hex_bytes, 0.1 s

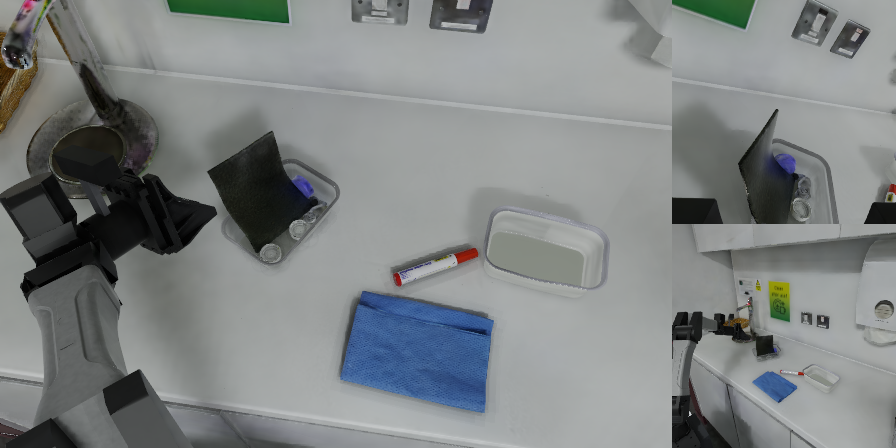R -178 625 383, 62 24 75, 76 -43 -49, 30. Camera 750, 0 86 50, 100 0 0

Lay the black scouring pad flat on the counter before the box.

80A7878107F68167D897B
